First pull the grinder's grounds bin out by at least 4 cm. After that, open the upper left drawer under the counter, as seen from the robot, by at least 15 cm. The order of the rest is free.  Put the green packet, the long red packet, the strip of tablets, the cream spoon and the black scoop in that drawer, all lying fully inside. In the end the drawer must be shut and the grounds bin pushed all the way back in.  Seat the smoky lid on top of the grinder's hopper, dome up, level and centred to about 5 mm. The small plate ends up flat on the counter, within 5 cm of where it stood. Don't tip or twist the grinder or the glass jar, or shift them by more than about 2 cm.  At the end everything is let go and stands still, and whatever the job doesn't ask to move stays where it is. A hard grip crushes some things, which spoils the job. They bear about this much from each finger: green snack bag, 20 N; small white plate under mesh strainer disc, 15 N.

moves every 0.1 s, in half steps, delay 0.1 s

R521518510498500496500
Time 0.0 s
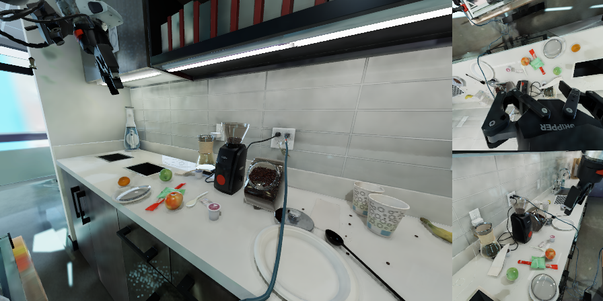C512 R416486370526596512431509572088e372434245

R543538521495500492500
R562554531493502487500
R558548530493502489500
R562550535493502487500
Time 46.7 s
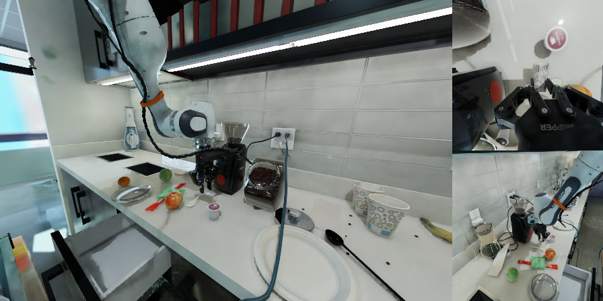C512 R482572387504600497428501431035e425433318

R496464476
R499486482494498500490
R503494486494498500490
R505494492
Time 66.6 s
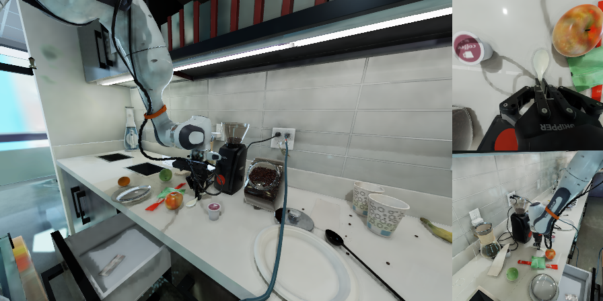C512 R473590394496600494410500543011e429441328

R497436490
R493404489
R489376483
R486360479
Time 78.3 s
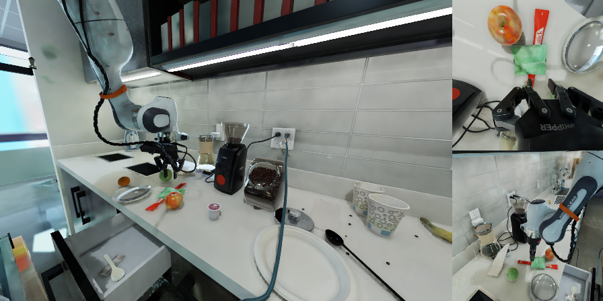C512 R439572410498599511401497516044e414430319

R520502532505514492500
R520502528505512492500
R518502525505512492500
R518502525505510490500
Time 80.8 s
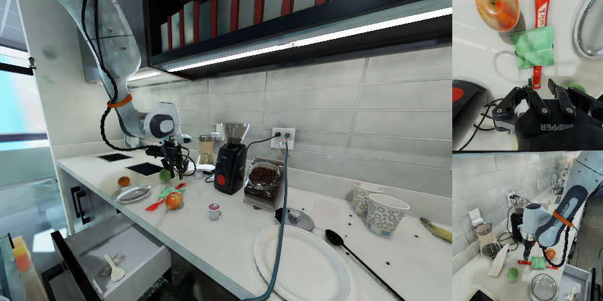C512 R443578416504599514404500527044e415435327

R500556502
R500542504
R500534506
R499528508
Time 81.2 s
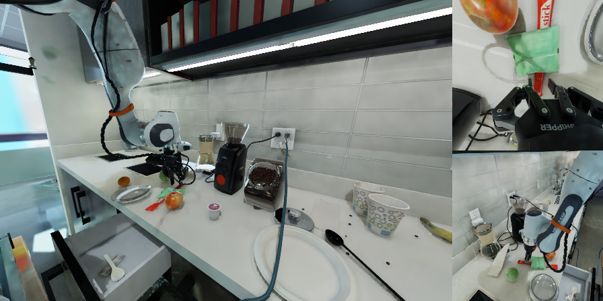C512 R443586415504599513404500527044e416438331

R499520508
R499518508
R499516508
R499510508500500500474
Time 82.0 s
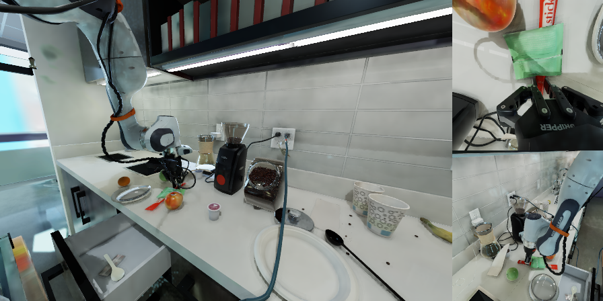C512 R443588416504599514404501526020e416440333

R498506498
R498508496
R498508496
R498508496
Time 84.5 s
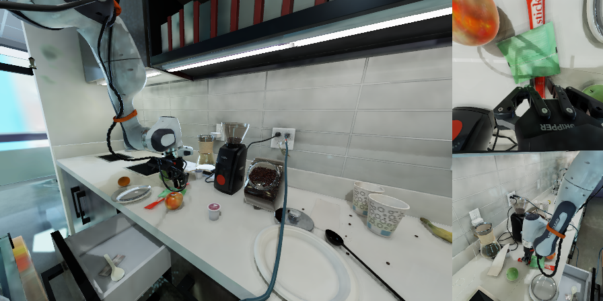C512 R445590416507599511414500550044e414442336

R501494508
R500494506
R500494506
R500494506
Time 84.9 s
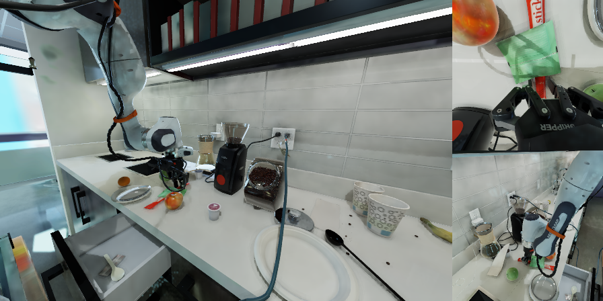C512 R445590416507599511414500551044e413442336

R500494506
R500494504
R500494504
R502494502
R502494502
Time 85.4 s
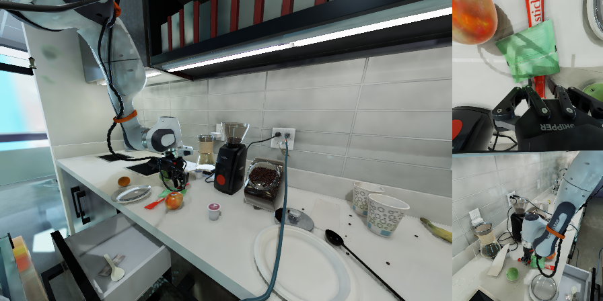C512 R445590417507599512414500551044e413442336

R500494500
R500496498
R500496498
R500496498
R500496498
R500496498
R500496498
R500496498
R500496498
R500496498
R500498496
R498498496
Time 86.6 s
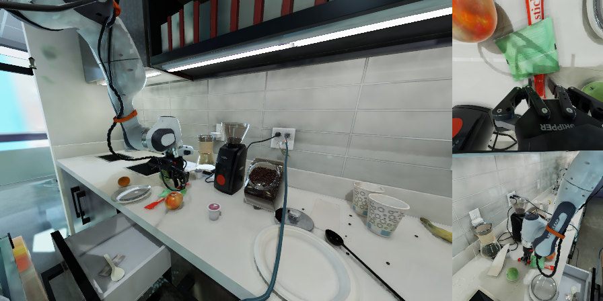C512 R446589417507599513414500551044e413442336

R498500496
R498500494
R498500496498484500488
R498500496498470500488
R498500496498472500464
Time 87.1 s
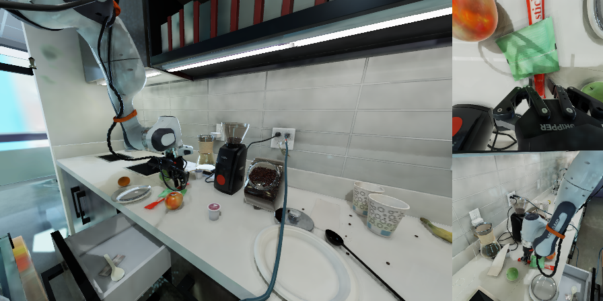C512 R446589417507599513412500547033e414442336

R500498496498480502473
R498498496500490502474
R496500498500492502482
R494500498500494502482
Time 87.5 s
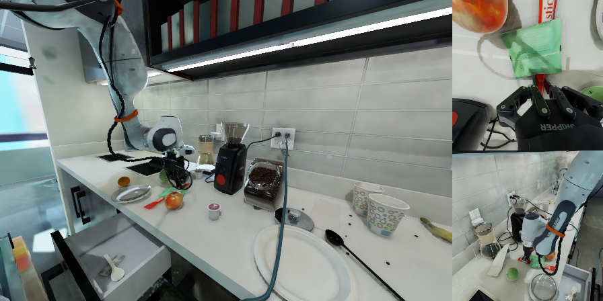C512 R446589417506599513409501541024e415442335

R494498498500494502482
R494498498
hold
hold
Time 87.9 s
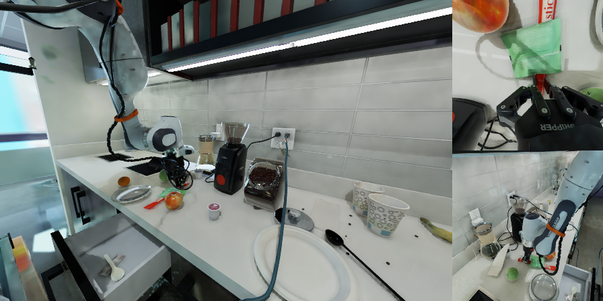C512 R446589417505599513408500539024e415441335

hold
R502500500498504500490
R502500500498508500490
R502500500498514500490
R504500502500518500490
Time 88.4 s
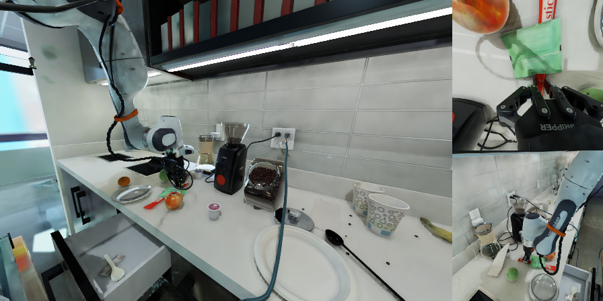C512 R445589417505599513408500540024e416441335

R506500502500522500490
R506500504498522498490
R504500504498524498490
R502502506498522498490
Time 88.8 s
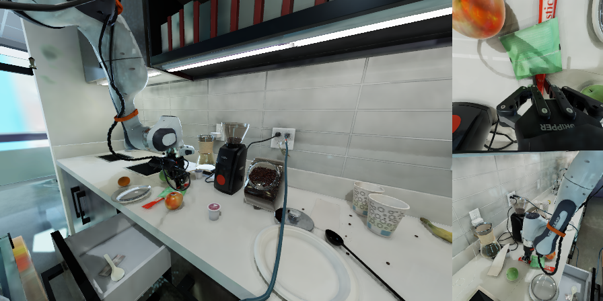C512 R446589416506599512412500547024e415441335

R500502506500518500490
R502502506500512500490
R502502506500510500490
R502502506498508500490
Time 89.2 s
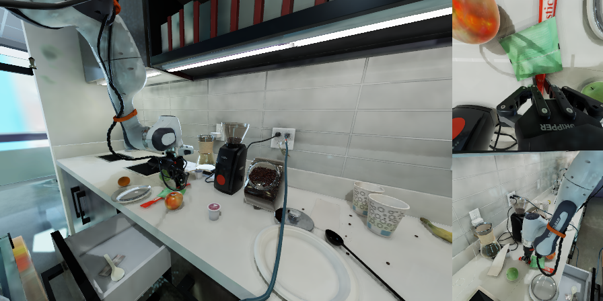C512 R446589416507599512414500551024e414441335

R502502506498508500490
R500502506500506500490
R499502508
R501502508
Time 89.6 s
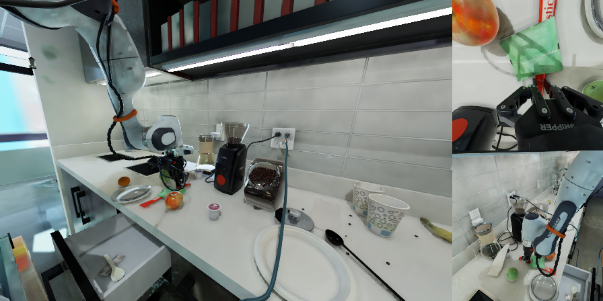C512 R446589416507599512416500554024e413441335

R504504506
R504504504
R502506502
R502506500
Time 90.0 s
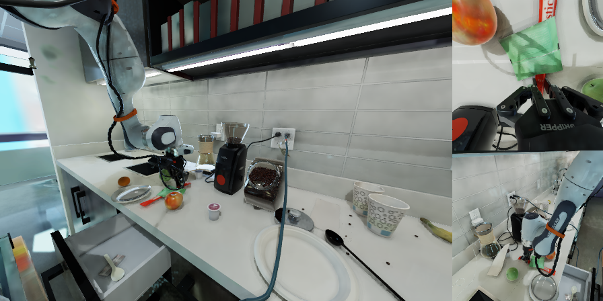C512 R446588417508599512416500554024e413441336

R500506500
R500504502
R500502502
hold
hold
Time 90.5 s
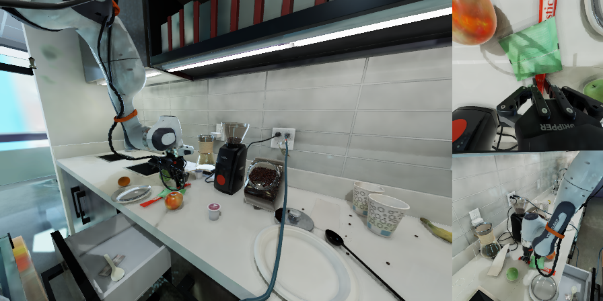C512 R446589417508599512416500554024e413442336

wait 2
R500500500500498500528
R502502500500496500528
R499504490500492500528
R495506482500490500520
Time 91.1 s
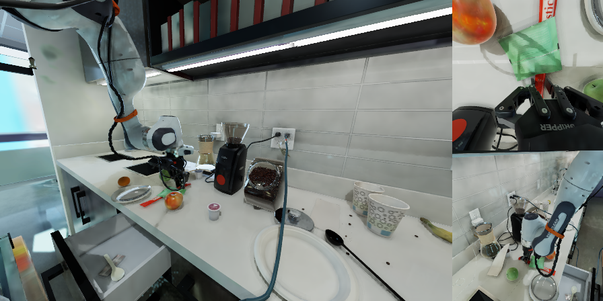C512 R446589417508599512416500554041e413442336

R490506471500490500512
R485504461500490500500
R481502456502490500500
R481496458502492500500
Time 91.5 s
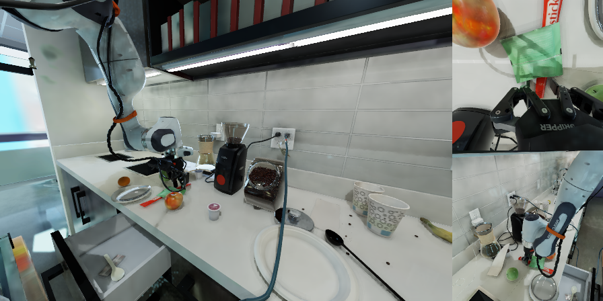C512 R446590415508599511414501551052e413442336

R479496454502492500500
R483496459500494502500
R483496461500494500500
R483496461500494500500
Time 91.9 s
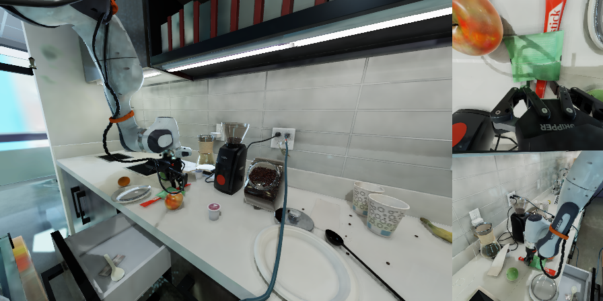C512 R444590412507599511413501550052e412441335

R483496461500492500500
R481496458500492500500
R483496465502492500500
R484496469502494500500
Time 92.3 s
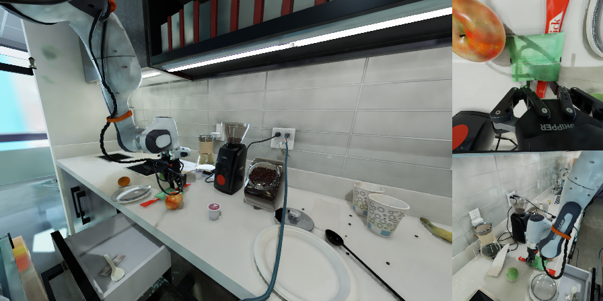C512 R443590410507599511413501549052e412440334

R488496473
R490496477
R490496477
R490496479
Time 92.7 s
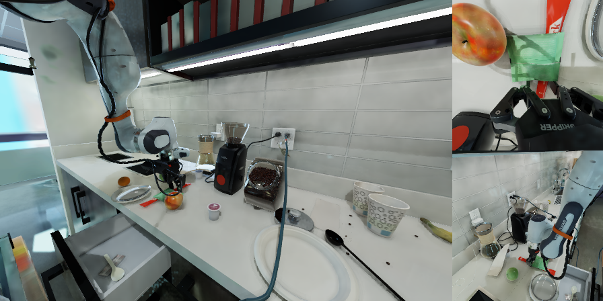C512 R443590409507599512413501549052e412439333

R491496481
R495496486
R500496494
R504496500
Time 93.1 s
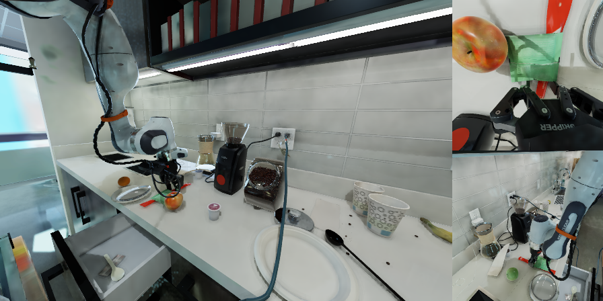C512 R441590406507599512412500547052e412438332

R506496504
R504496506
R503496508
R502498506
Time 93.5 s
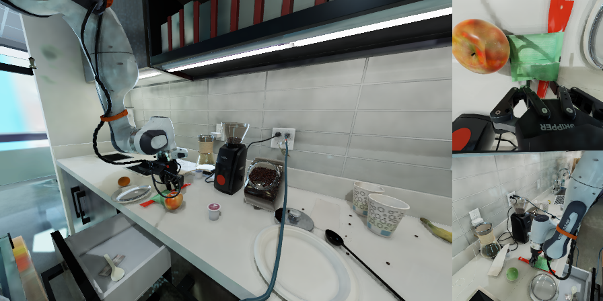C512 R442590406507599512412500547052e412438331

R502498506
R502500504
R502500504
R502500504
R502500504
R493502489
R482502475
R473502460
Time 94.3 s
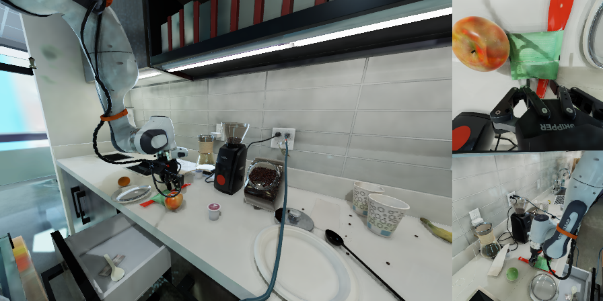C512 R442590406507599512412500547052e412437331

R464500447
R458498441
R457496437
R459496433498504502500
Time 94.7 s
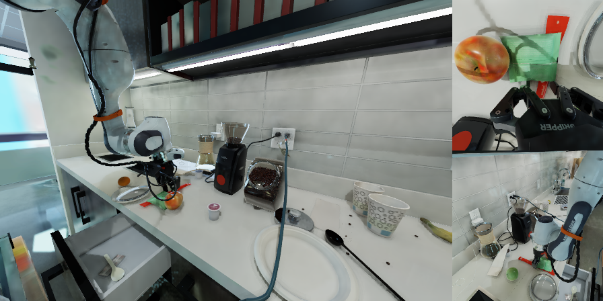C512 R437590400507599513411500546052e411436329

R461496431
R463496429
R461496429500506500500
R465496433
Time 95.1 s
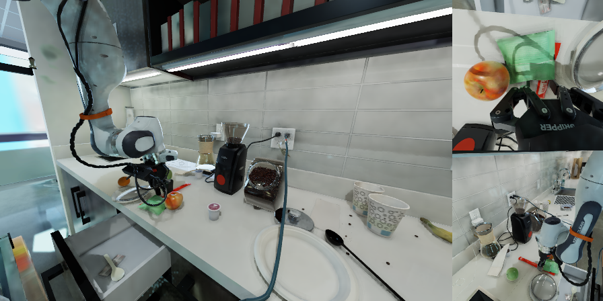C512 R433590392506599512412500547052e409433326

R468496440
R474494446
R479496452
R487496465
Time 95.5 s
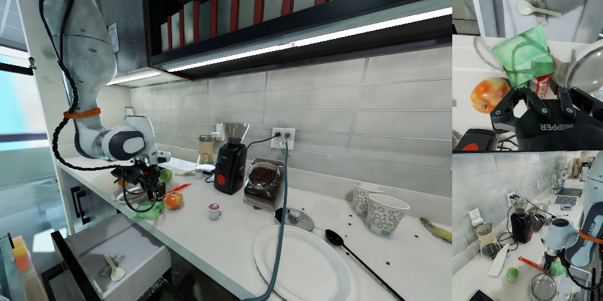C512 R428590386506599512412500547052e407432323

R492494475
R501480492
R504466504
R500422506
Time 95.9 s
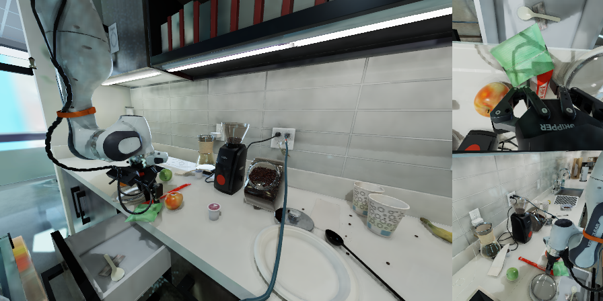C512 R428589385506599513412500547052e406430320

R492382503
R488396499
R484424493
R487462485
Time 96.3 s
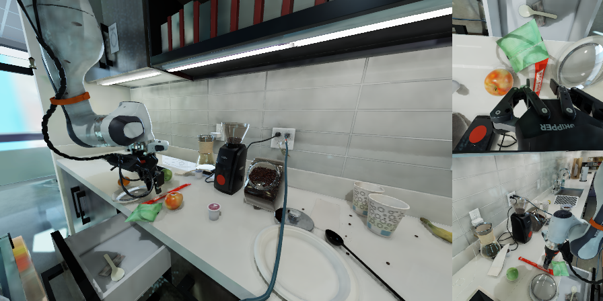C512 R428575388507599514412500548052e405425311

R490490479496504502500
R493504479494504502500
R493506483494502502500
R495502490
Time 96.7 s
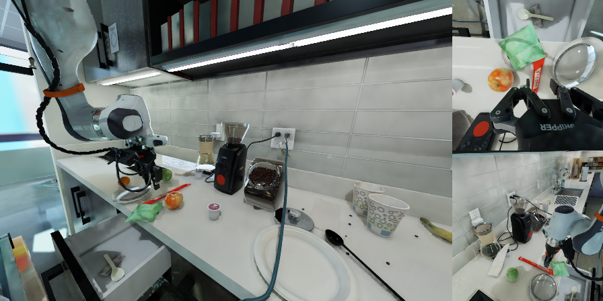C512 R427574386507599512412500548052e405424306

R498500496
R498498498
hold
hold
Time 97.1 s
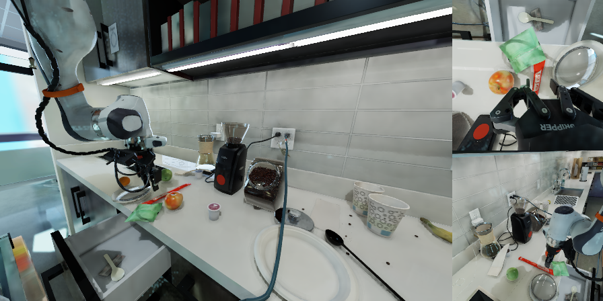C512 R427574385507599511412501548052e405424306

hold
hold
hold
hold
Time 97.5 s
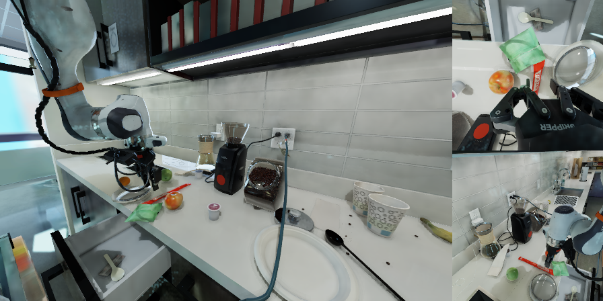C512 R427574385507599511413500549052e405423306

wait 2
R502526500502506500500
R504550500502510500500
R506574502502514498500
R510594507502512496500
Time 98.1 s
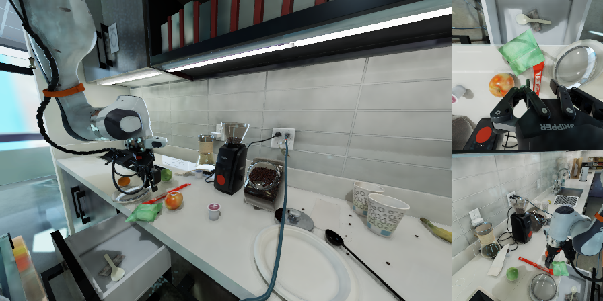C512 R426577384505599511416498554052e405425309

R513586509500508496500
R515570509
R515552515
R515538519
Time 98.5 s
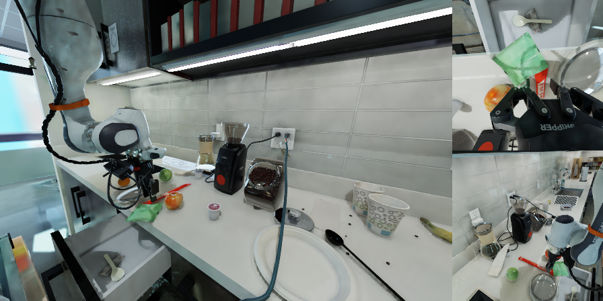C512 R426586383507599510419500558052e404428317

R511528517504496496500
R507522511504496496500
R506518504502496498500
R504516498
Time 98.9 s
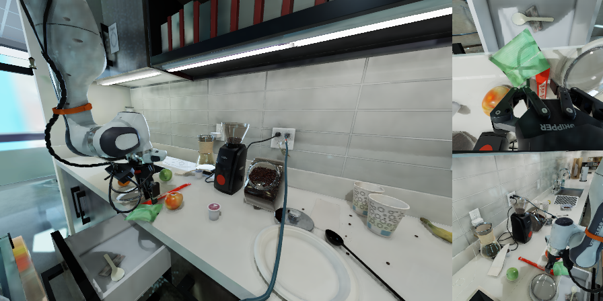C512 R427588383507599510419500558052e404429320

R502516494
R503514490502496498500
R503514492502494498500
R504512496502494498500
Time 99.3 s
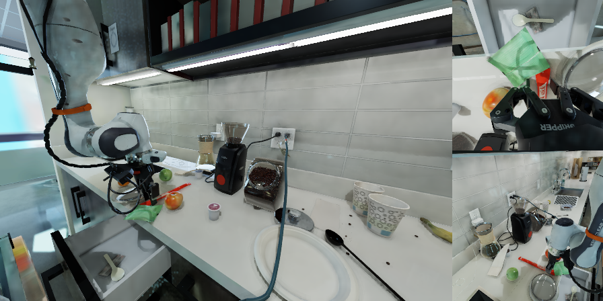C512 R427588382507599510419500558052e404429320

R507496509504496498500
R511480519504496498500
R508432525
R506390527
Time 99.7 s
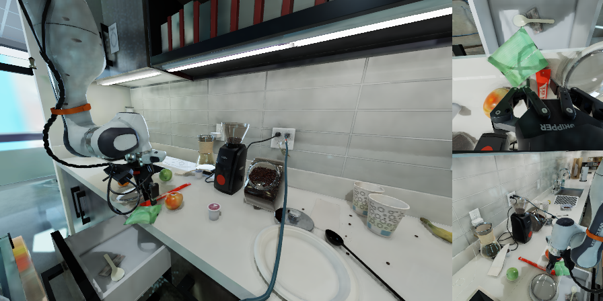C512 R428586382507599511418500558052e404428317

R498400522
R493428514
R494464504
R500492496
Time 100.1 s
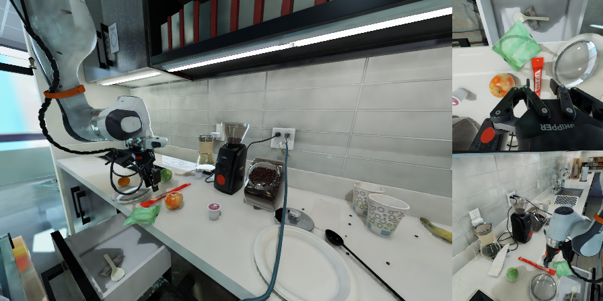C512 R427573386506599512418498557052e404424307

R502504494
R504506496
R504504500
R506502502
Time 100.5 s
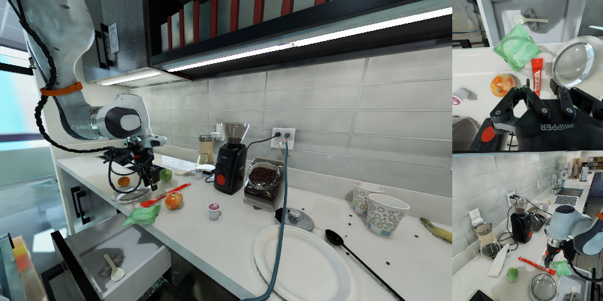C512 R427574385507599512418499557052e405423305

R504502504
R504502504
R502502504
R502502504
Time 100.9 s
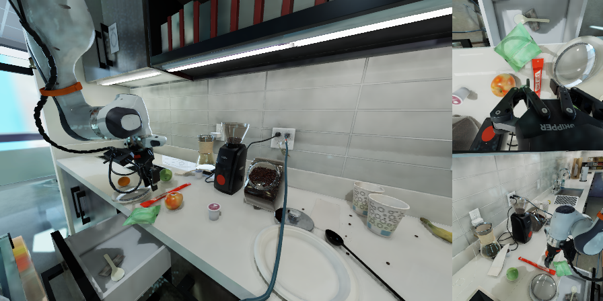C512 R427574385507599511417500556052e405423305

R502502504
R504502504
R502502504
R502500504
R502500506
R502500506
R502500504
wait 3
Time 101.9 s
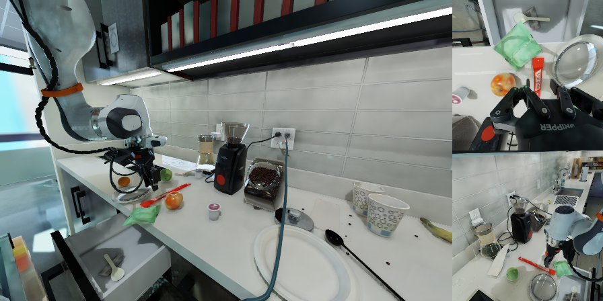C512 R427574385507599512417500556052e405423306

hold
R481496487493496485500
R464492471486494469500
R447490458479492456500
R438484447476492450500
R440474447476492446500
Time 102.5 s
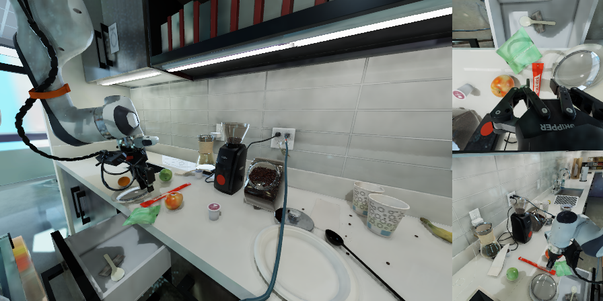C512 R421575381523597504416517551052e403423305

R445468454478492446500
R453470458478492446500
R461476461478492448500
R469486464478490448500
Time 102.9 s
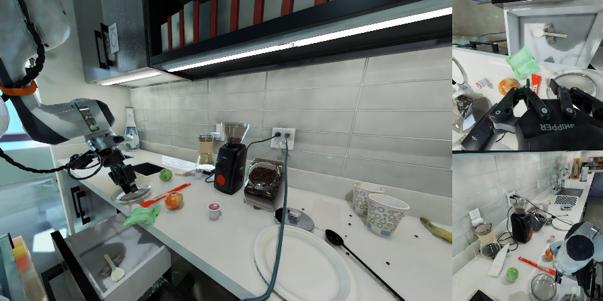C512 R411573373547588495422544544052e397423305

R474496466478490446500
R482508471476490444500
R484518475474490444500
R490526479474490444500
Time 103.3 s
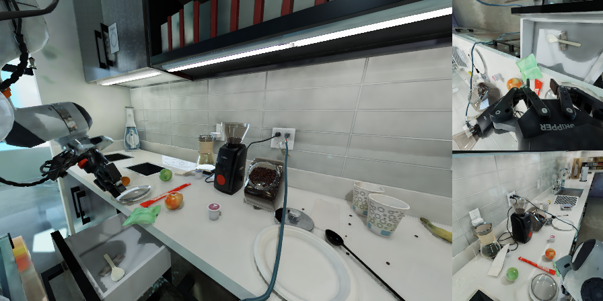C512 R407573368568573490433567533052e387427311

R493534481474490444500
R497540482474492444500
R499546482472494444500
R503548484472494444500
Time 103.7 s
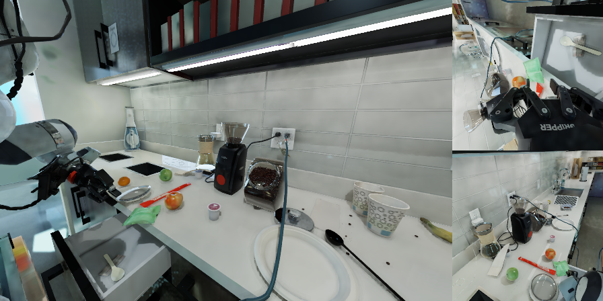C512 R406578365585551489451585520052e372438322

R503550482472496444500
R518552479474496446500
R532550476474496446500
R554538476481500458500
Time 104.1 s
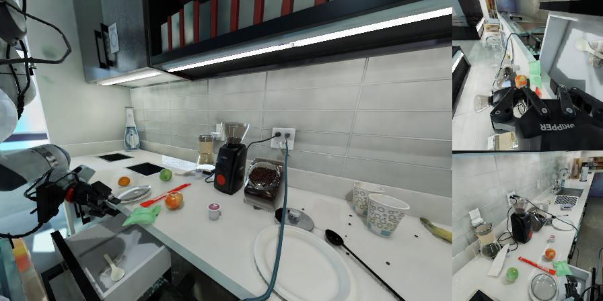C512 R409586363596526489474596507052e359453332

R564522481486502471500
R553504488493502483500
R550488496497502490500
R542484499
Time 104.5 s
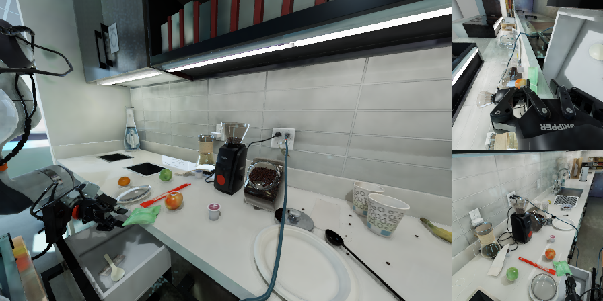C512 R417591360598514489486599502052e353465336

R540484495
R541488491
R533492488
R529494486
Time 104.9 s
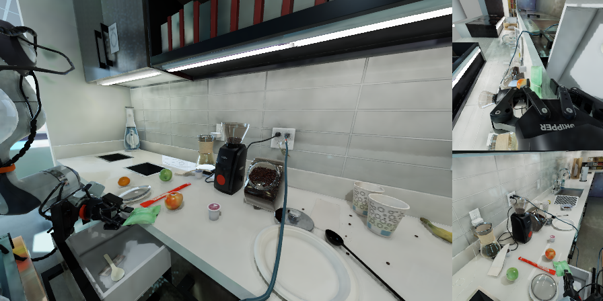C512 R422590361599512489488599503052e354465337

R525494486
R525494486
R527494488
R529494488
